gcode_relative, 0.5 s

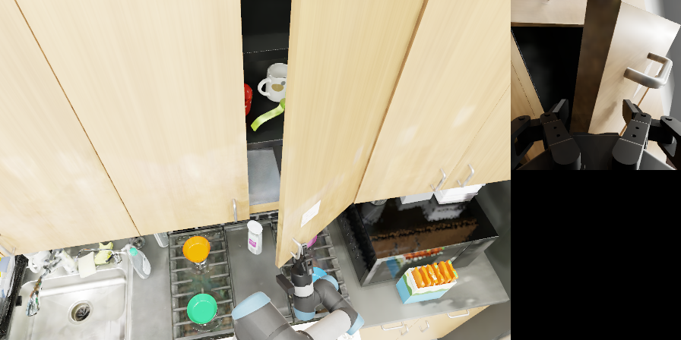R 397 -300 541, 56 -6 82, -82 -18 55, 64. Camera -132 -1 1741, 58 -16 -80, -28 -96 -1

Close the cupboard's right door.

G91 G1 X59.5 Y14.7 Z-1.1 A-5.3 B3.8 C-8.3 S69.7
